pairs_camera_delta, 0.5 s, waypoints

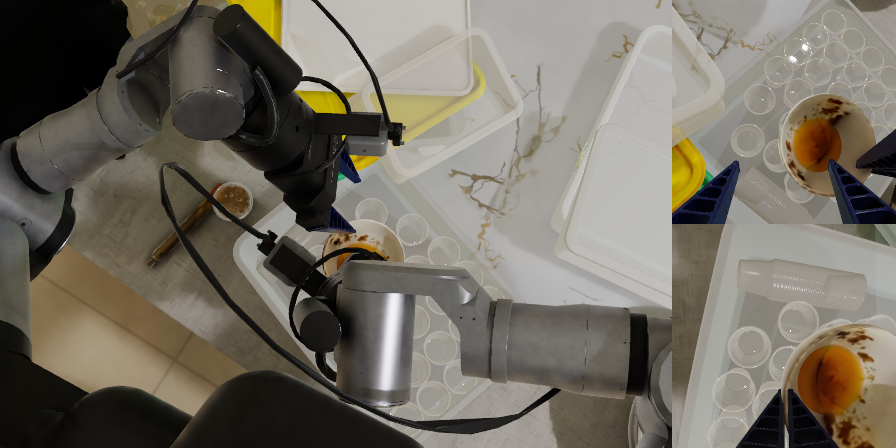R 5 82 953, -17 -6 98, 59 -81 5, 5. L 20 -25 928, 55 42 72, -10 89 -45, 68. Camera 1065, 0 -23 -97

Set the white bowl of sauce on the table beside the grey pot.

R: position x=+22 y=+5 z=-5 rotation rx=+0.0 ry=+0.2 rz=+0.5 grip=-5 | L: position x=+0 y=+1 z=+0 rotation rx=+0.4 ry=-0.2 rz=+0.2 grip=+2
